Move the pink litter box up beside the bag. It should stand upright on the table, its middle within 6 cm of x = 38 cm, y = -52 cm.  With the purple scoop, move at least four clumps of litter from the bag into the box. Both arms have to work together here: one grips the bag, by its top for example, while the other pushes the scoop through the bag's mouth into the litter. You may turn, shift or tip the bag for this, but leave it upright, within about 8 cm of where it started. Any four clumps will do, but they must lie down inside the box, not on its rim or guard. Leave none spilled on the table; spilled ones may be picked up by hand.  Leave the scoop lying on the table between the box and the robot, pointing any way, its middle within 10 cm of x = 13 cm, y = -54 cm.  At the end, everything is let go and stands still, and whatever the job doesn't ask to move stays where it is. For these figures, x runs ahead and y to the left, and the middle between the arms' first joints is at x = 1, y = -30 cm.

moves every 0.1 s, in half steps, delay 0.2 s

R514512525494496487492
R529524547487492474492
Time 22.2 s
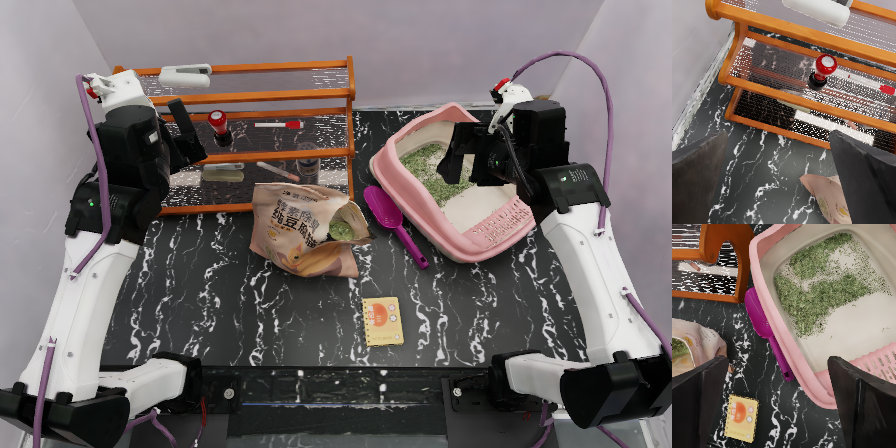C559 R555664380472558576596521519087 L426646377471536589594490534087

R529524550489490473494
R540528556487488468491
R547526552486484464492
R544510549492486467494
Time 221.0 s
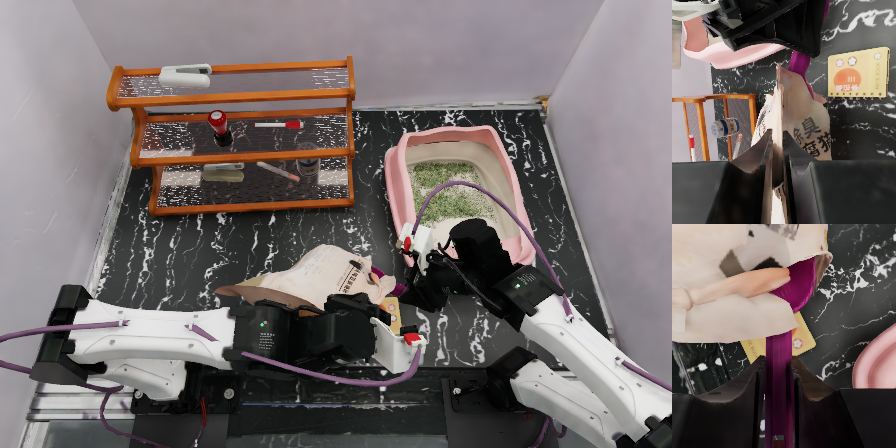C559 R528702333425561524538511592020 L513678319562555557502571430006

L510492493496502493495
L510492493497502494495
L509492495497502494495
L509492495499502493495
L507494496
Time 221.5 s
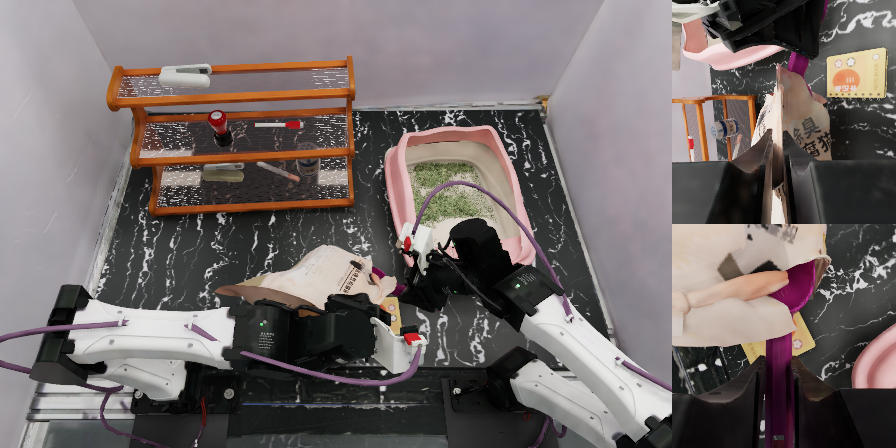C559 R528702333425561524538511592020 L513678319562555556502570429006

L506494497
L506496497
L504496499
hold
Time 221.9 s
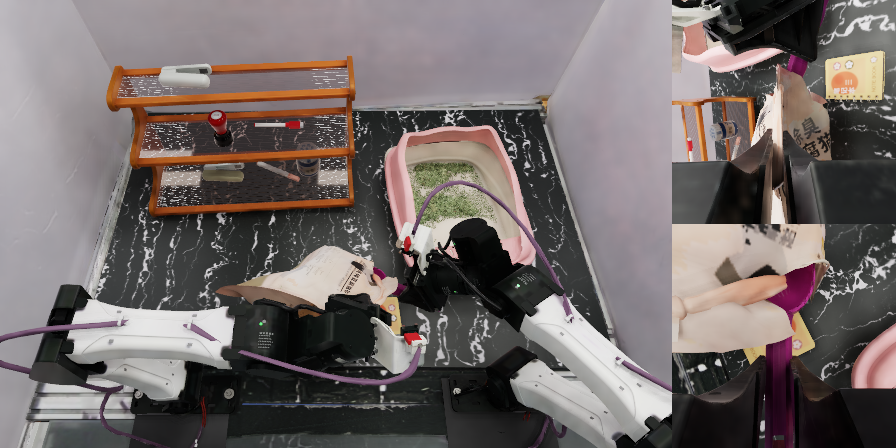C559 R528702333424561524538511592020 L513678319563555555502570429006

hold
hold
hold
hold
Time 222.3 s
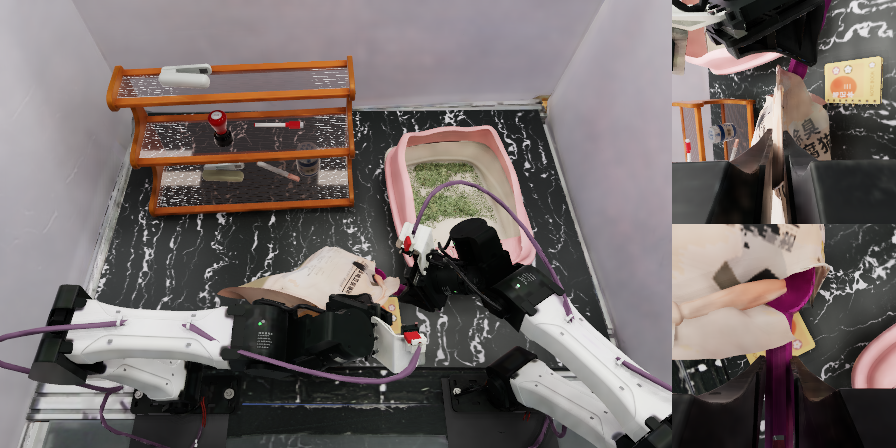C559 R528702333424561524538511592020 L514677319564554555503569428006

R500498500
R499496501501500504490
R497496500502502509490
R496498501502504514490
R493502498505504520490
R492508500505504523490 L497504500
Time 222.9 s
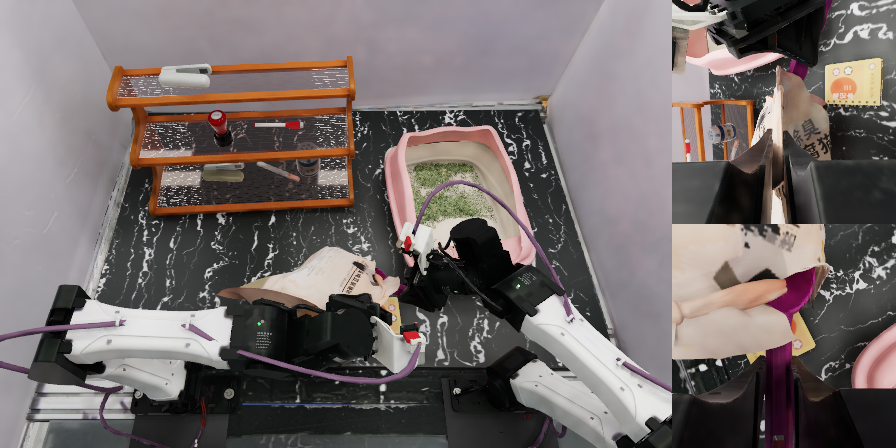C559 R528701333424560525539511591020 L514677319565553555504569428006

R490508501502500526490 L496506501503500506495
R487506504499498525490 L494506503503500506495
R487504506496496525490 L494506503503500506495
R487502509496494525490 L494506503503500506495
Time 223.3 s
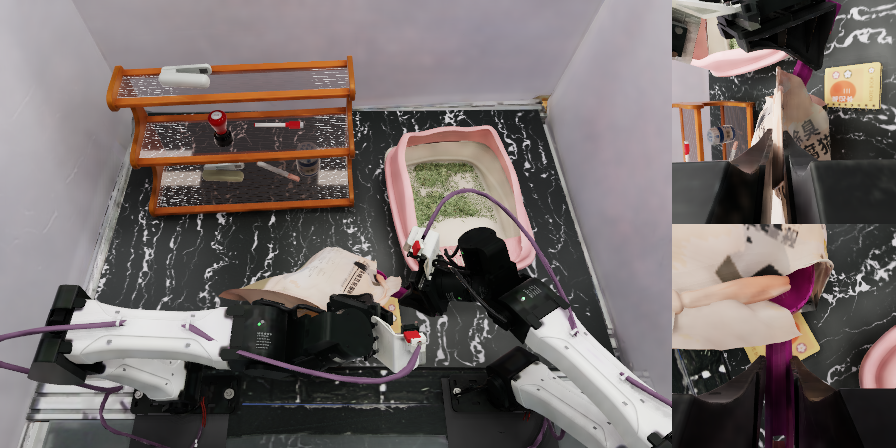C559 R528703332420554527540514591020 L515676318565552555505569428006

R490500512497492524490 L494506503503500506495
R491498517502490523490 L494506503503500506495
R491496519509484519490 L494506503503500506495
R490496522518480514490 L494506503503500506495
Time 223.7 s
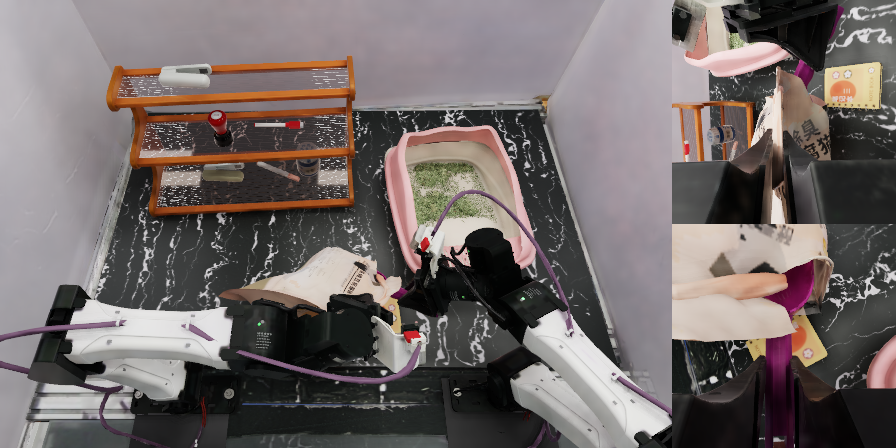C559 R528704332416548523538523590020 L515676318565552555505569428006

R492496527526476511490 L496506501503500506495
R493494528532474509490 L496506501503500506495
R496492528534476507490 L496506501503500506495
R496492528535476506490 L496506501503500506495
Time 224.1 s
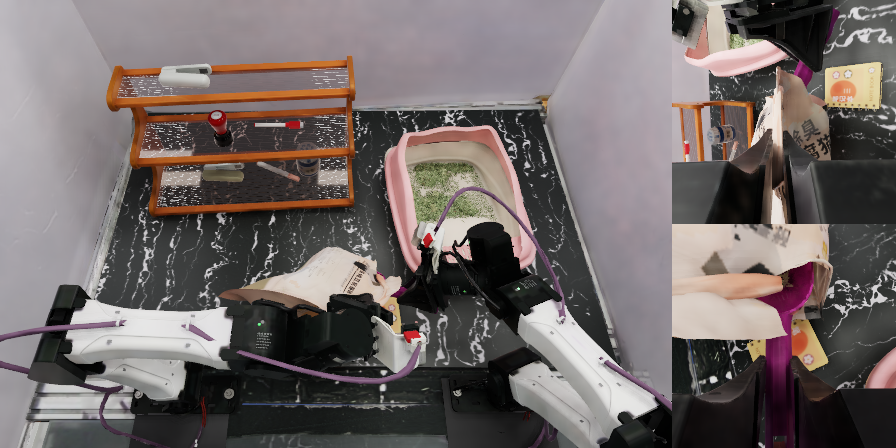C559 R528705334412545517531525592020 L515676318565552555505569428006

R496490517531484501490 L484504506500504506495
R495488510530490497490 L473502509497506506495
R491480505530498494490 L452498519493508504495
R491476505533504492490 L432492532491510502495
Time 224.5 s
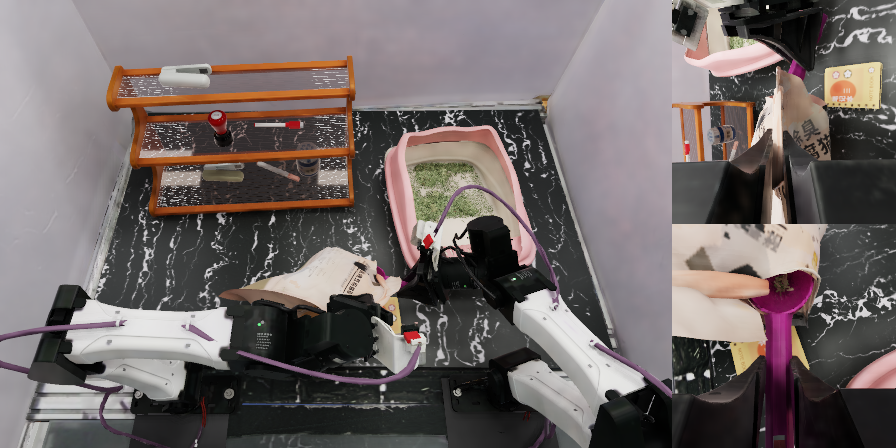C559 R528705337411543516524515596020 L515677318566552554504569428006

R490474504529506490490 L420490543487508501495
R491478502525508488490 L414496551486504502495
R496482504515506489490 L414506554487504506495
R501484504509504489490 L414516554485504511495
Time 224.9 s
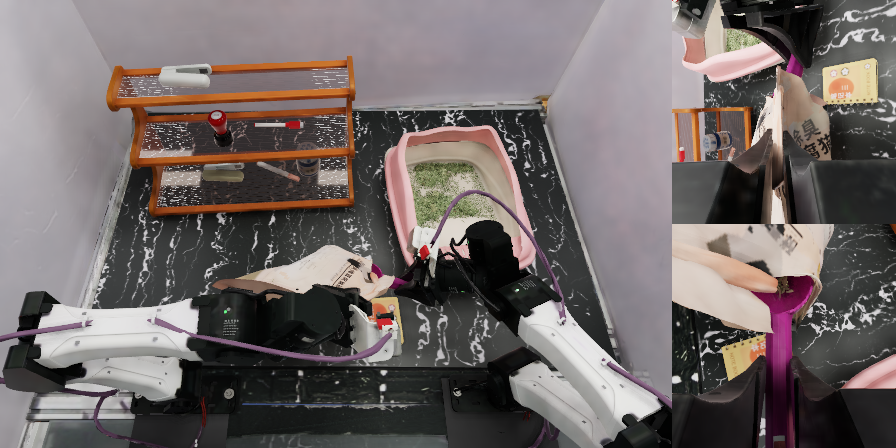C559 R526701337412542521523499597020 L508673320573551546504564423006

R507486507503502489490 L412522555485504511495
R508486506502502487490 L414528557484504512495
R510488508501500489490 L417532554481506512495
R512488508501500489490 L420536554480506513495
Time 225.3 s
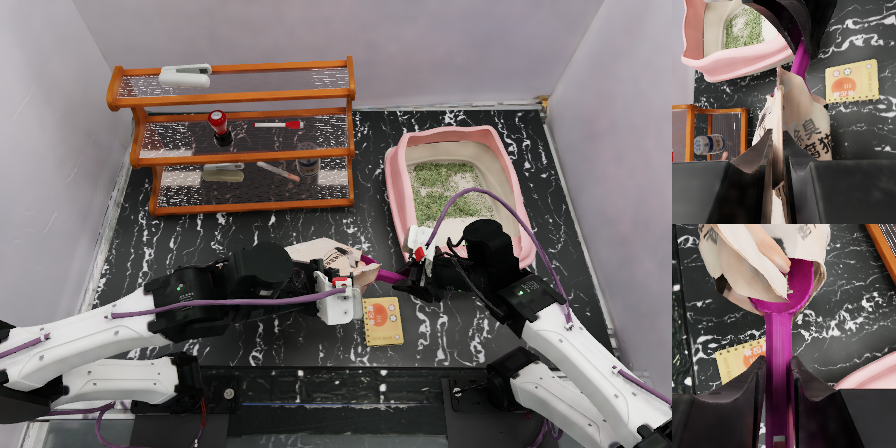C559 R525696338413543525524492597020 L500667327580547538507555417006

R521494502493502490490 L424542550480504513495
R529498493489502491490 L428540549481502515495
R537502490485504492490 L433538545482502513495
R540500485482504495490 L437538544482502513495
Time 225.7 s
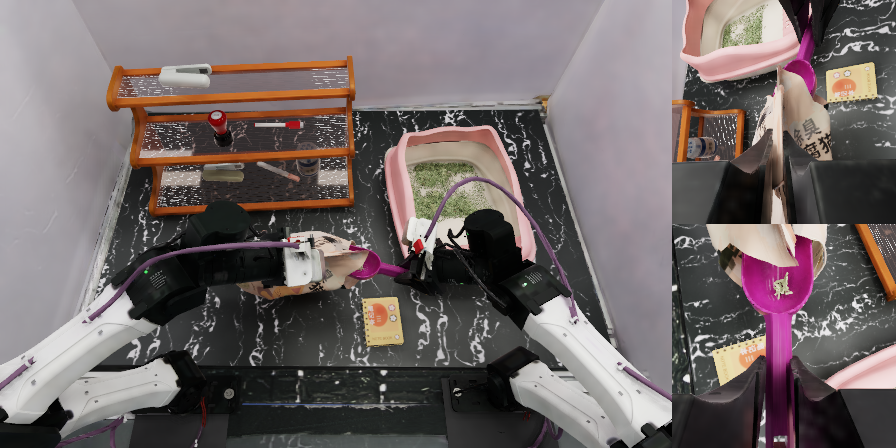C559 R526692339415546526525491596020 L492664334586542530508545411006

R540496482483504496490 L440536547481500512495
R539492478483504499490 L443534547481498512495
R541496474487504501490 L447536543484496515495
R544500468489506502490 L453536537488492516495
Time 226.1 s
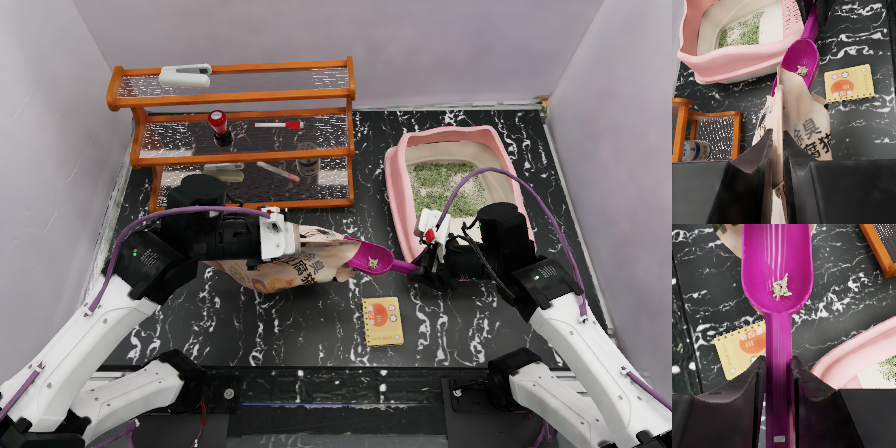C559 R532691340418550528531496595020 L487663339589539522507538408006

R542508460489504502490 L457538531489490518495
R539512457488504505490 L458538528492488518495
R525514459488500505490 L460538528493486520495
R520516463487500504490 L462538526495484521495
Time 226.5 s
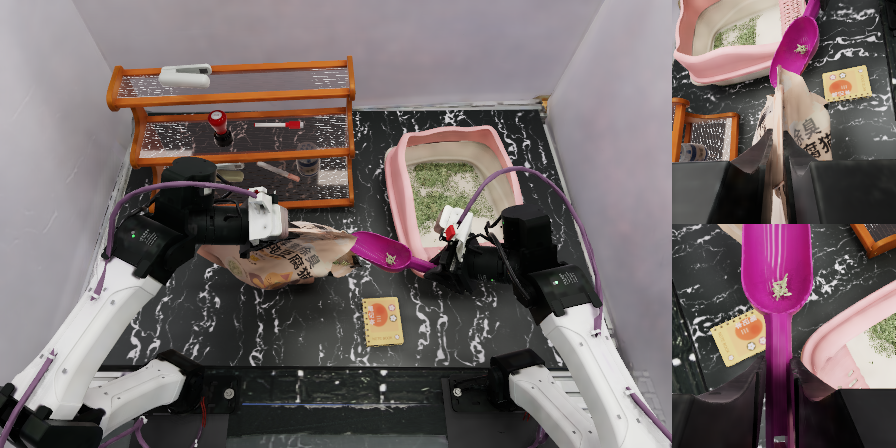C559 R540689339421550535539497592020 L485662342591538517504533406006

R513518464486498505490 L463538525495484521495
R514520468484500503490 L462538526495482521495
R510518472486500505490 L462538526495482521495
R506516471488498505490 L463538525495482521495
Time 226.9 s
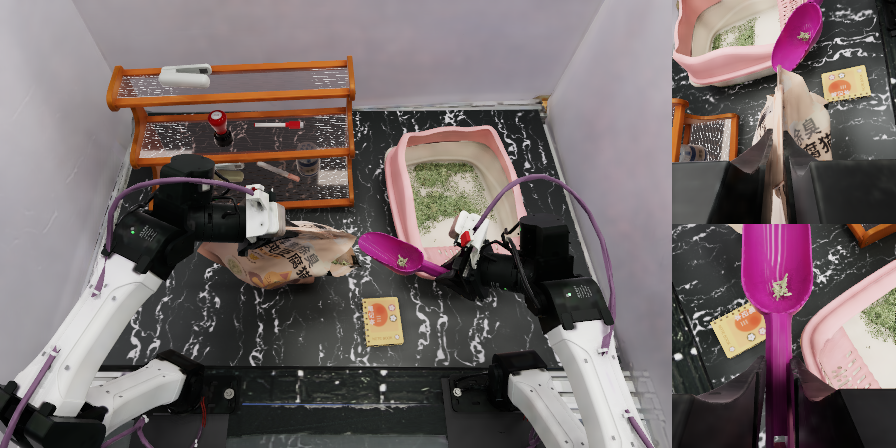C559 R544688337422549540544497590020 L484662343591537516503533406006

R507514472490500507490 L463538525495482521495
R508512473490502507490 L463538525495482521495
R507514475490500507490 L466538522495482521495
R500516476488496505490 L469538520495484521495
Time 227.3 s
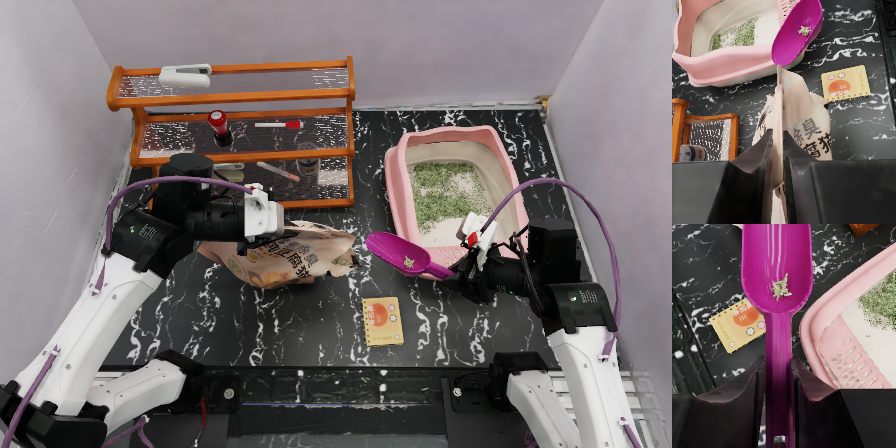C559 R547688336424549543548498588020 L484662343592537516503532405006

R494516476488494505490 L475536517496484520495
R493514477490492507490 L477536516498484518495
R491514478490492507490 L478536517498484518495
R491512478490492507490 L478536517498484518495
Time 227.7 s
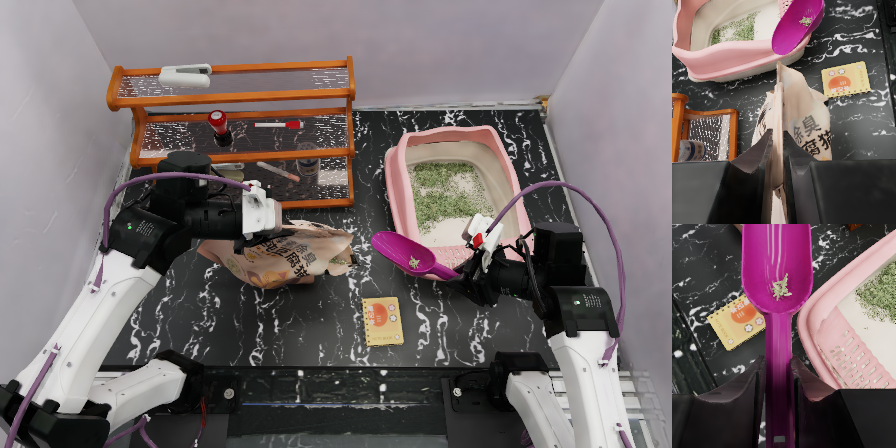C559 R549688336425549544550498586020 L482662343591538516504532405006

R490512480491492505490 L478536517498484518495
R492512483491494505490 L478536517498484518495
R495512488493496504490 L478536517498484518495
R496510493494498503490 L478536517496484517495
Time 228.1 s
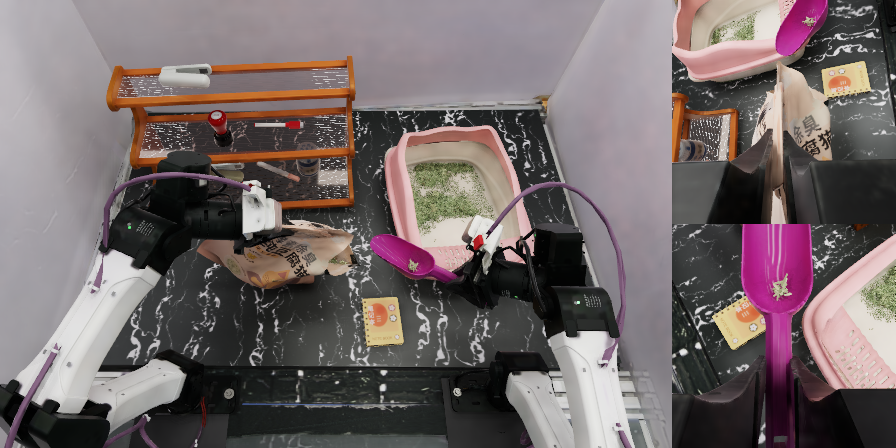C559 R548689334424549542549500587020 L482662344591539516504532405006

R499510496 L478536517496484517495
R500508497 L478536517498484518495
R500504500 L478536517496484517495
L478536517496484517495
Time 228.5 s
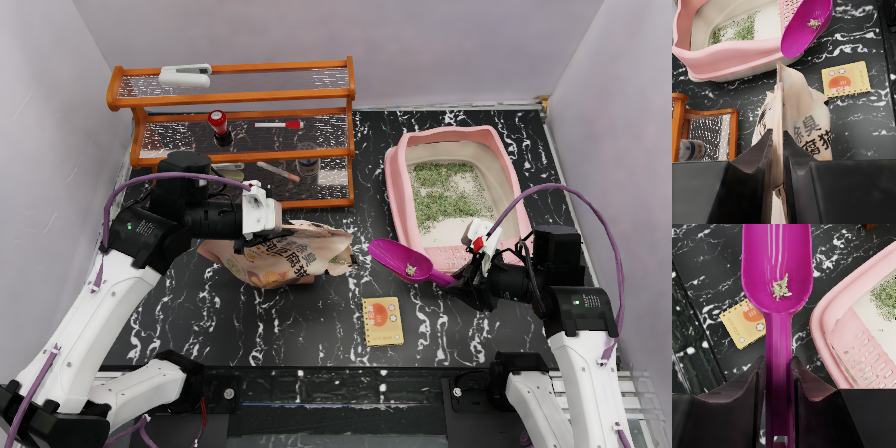C559 R547690333423549540547503588020 L482662344591539516504532405006

L478536517496484517495
L478536517498484518495
R491496517509508510490 L478536517498484518495
R483492532519518521490 L478536517498484518495
R475488544528526528490 L478536517496484517495
R473474554534530531490 L478536517496484517495
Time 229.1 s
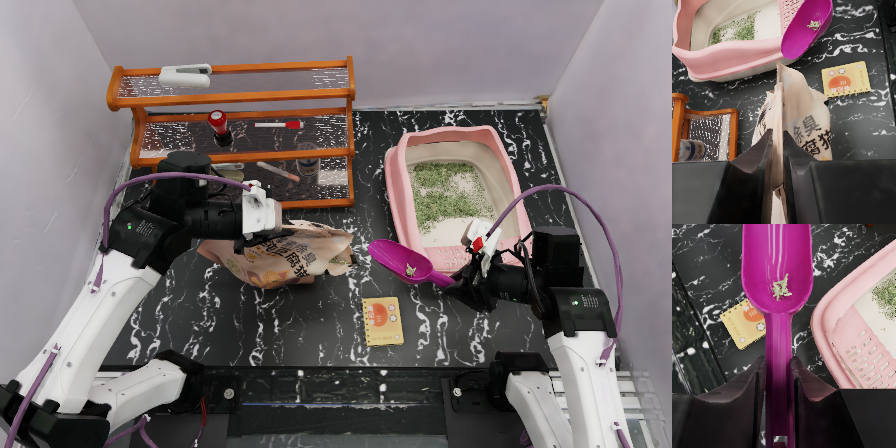C559 R547691333422548541549504587020 L482662344591539516504532405006

R483462553530528524490 L478536517498484518495
R489462556527528524490 L478536517496484517495
R492464553526528522490 L478536517496484517495
R491472546526526522490 L478536517496484517495
